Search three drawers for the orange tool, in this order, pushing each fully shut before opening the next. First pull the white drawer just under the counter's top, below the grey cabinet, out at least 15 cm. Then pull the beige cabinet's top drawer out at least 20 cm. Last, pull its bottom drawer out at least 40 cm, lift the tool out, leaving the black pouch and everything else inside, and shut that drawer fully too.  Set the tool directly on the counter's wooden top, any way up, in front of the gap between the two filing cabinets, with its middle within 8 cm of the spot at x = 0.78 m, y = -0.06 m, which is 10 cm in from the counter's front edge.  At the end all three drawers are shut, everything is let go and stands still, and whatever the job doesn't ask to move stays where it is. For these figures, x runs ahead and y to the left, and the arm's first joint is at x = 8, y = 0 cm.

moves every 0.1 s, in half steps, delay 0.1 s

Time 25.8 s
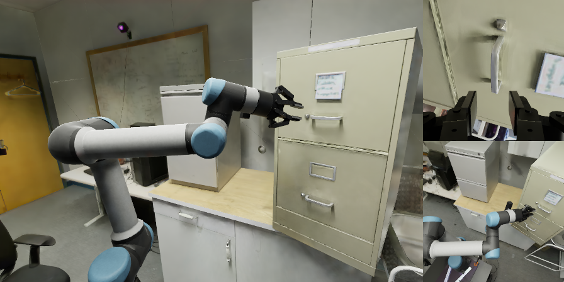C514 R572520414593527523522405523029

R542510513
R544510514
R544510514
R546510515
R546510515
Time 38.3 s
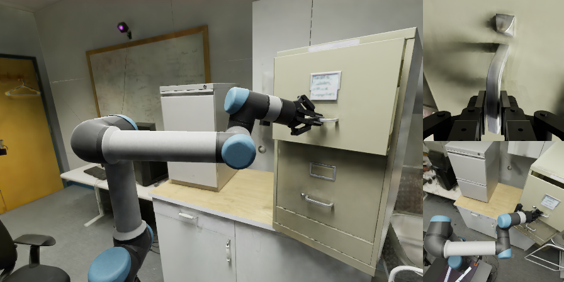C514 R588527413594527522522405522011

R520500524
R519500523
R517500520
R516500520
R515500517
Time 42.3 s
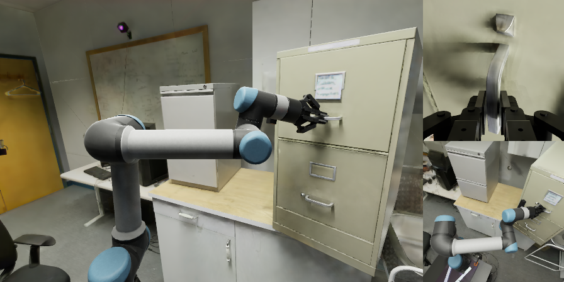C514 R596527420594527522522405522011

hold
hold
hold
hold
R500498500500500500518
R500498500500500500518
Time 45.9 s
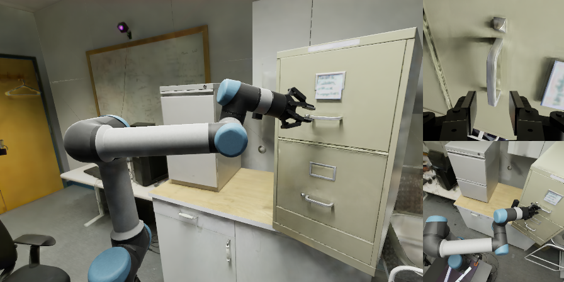C514 R583526417593530521525406524029

R507778494481500520500
R500710496485500515500
R480750496481500518500
R461768494478498521500
R462718497482498516500
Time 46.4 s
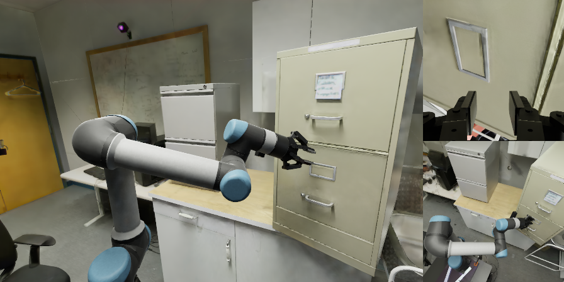C514 R584563415590540518533411532029

R451710497482498516500
R456664497487498514500
R466616499492498510500
R478574500495500507500
R489542500
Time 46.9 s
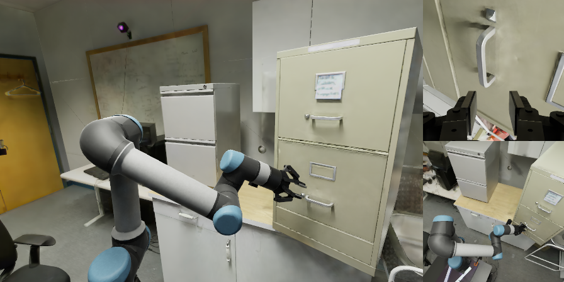C514 R578593415586549515540417540029

R496522500
R499512502
R499506502
hold
hold
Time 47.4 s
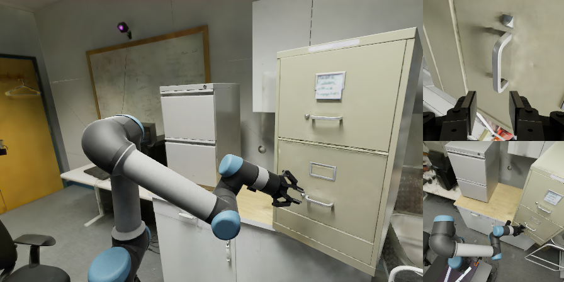C514 R577595415585550515541418540029

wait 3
R512504503
R521510507
R530514511
R538516514
R540518513
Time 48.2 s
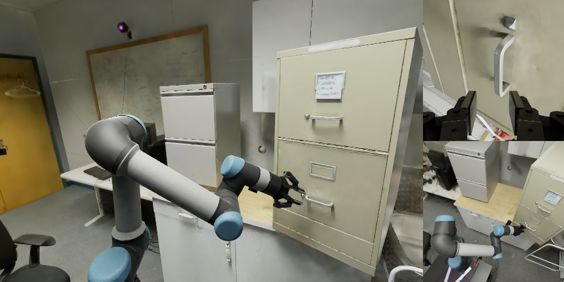C514 R579597416585550515541418540029

R542518513
R544518514
R544518514
R545518512
R543518512
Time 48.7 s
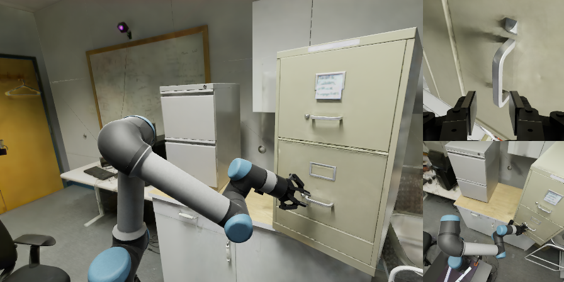C514 R585600418585550515541418540029

R544518510
R544520510
R544520510
R544520510
R537516509
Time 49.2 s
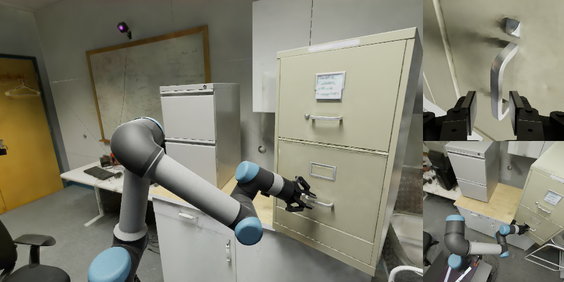C514 R591604419585550515541418540029

R532512507
R524508506500500500495
R518504503500500500495
R512500503500500500487
R506498500500500500487
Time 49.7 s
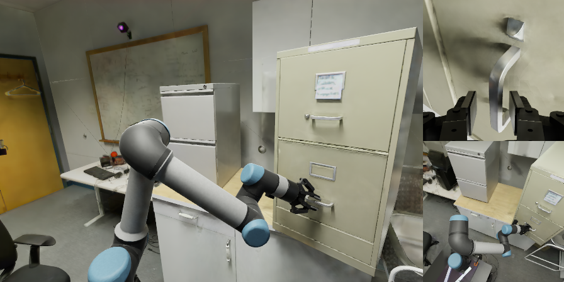C514 R595606420585550515541418540025

R504498500500500500488
R503498499500500500489
R503498499500500500493
R503498499500500500495
R501498498500500500486
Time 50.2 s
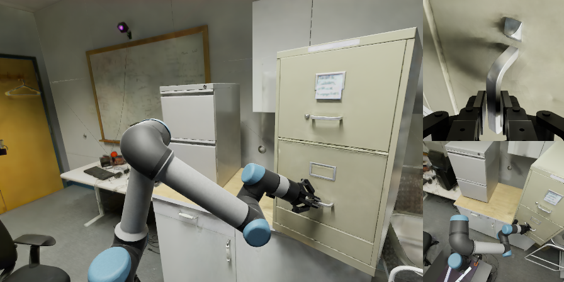C514 R596606421585550515541418540013

R501500498500500500487
R487498490500500500488
R477498482
R470498474
R466498468
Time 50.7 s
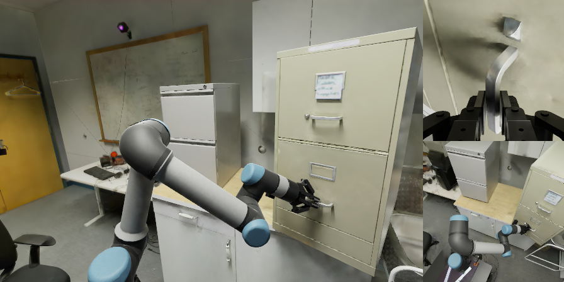C514 R595606419585550515541418540012

R462498467
R461498464
R461498464
R466498468
R466498468
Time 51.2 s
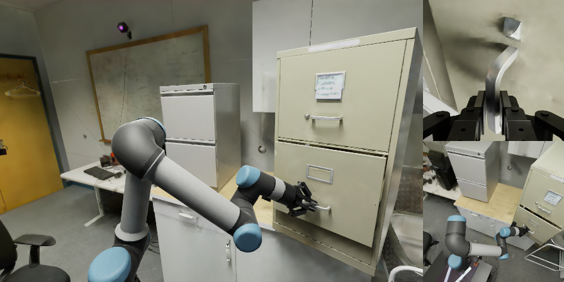C514 R590606415585550515541418540012

R466498468
R464498467
R463498465
R461498464
R461498464
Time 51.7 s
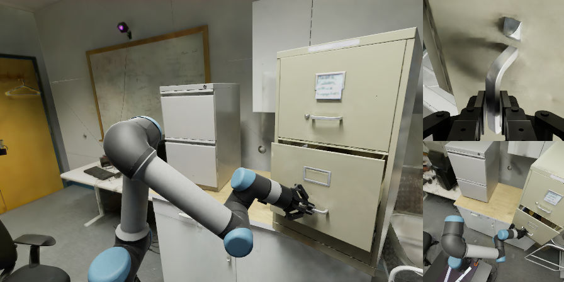C514 R585606410585550515541418540012

R461498464
R466498468
R466498468
R466498468
R464498467
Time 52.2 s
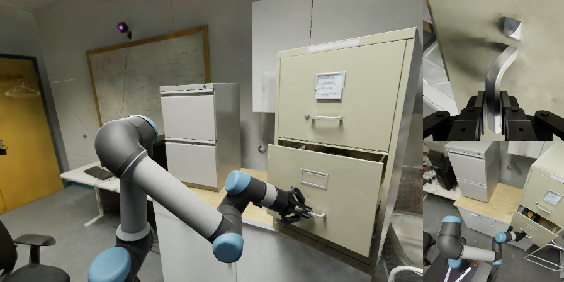C514 R580606405585550515541418540012

R463498465
R461498464
R461498464
R461498464
R466498468
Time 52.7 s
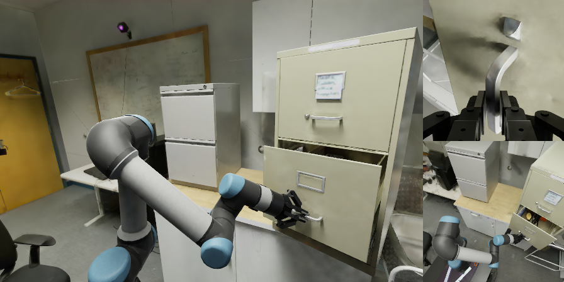C514 R575606400585550515541418540012

R466498468
R464498467
R463498465
R463498465
R461498464
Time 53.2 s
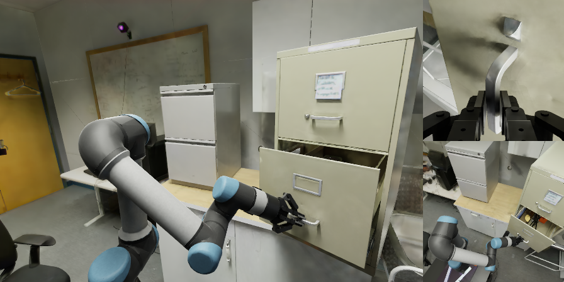C514 R571606395585550515541418540012

R461498464
R461498464
R466498468
R466498468
R466498468
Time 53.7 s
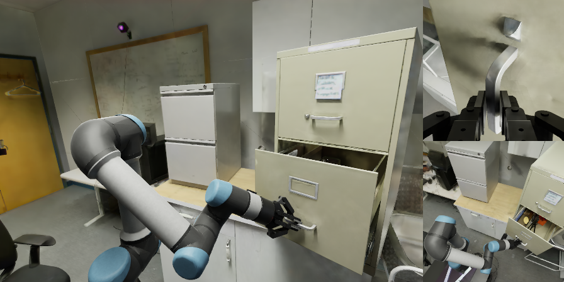C514 R565606390585550515541418540012

R464498467
R463498465
R463498465
R463498465
R461498464
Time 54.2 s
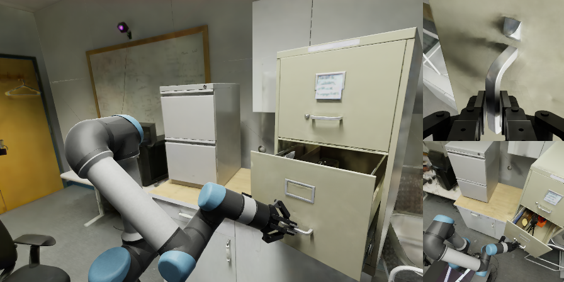C514 R560606385585550515541418540012

R468498469
R466498468
R466498468
R464498467
R463498465
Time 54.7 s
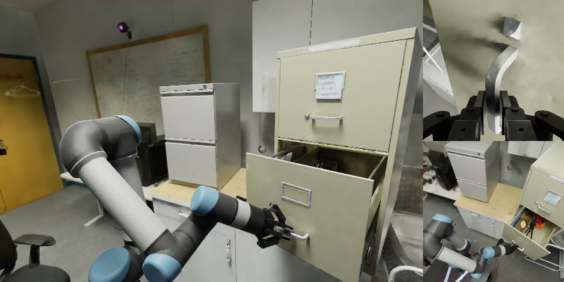C514 R556606381585550515541418540012

R463498465
R463498465
R463498465
R468498469
R468498469
